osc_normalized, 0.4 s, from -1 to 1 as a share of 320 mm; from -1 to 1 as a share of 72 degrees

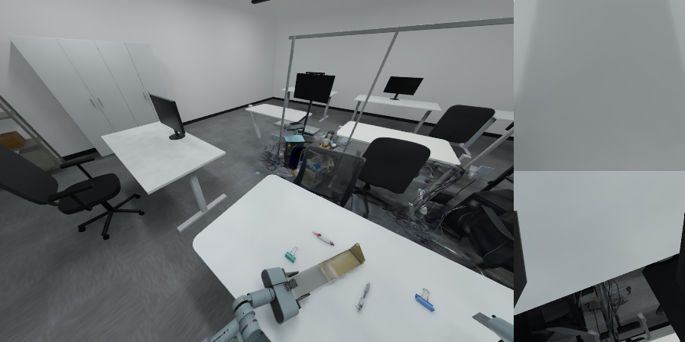R 257 -744 125, 51 -40 -76, 80 54 26, 57. L 396 -188 25, 30 -78 -55, -94 -35 0, 75. Base. Camera 212 1 797, 79 0 -62, 0 -100 0

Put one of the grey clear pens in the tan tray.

[-0.267, 0.014, -0.142, 0.052, 0.095, 0.078, -0.27, 0.000, 0.000, 0.000, 0.000, 0.000, 0.000, 0.24, 0.000, 0.000, 0.000]
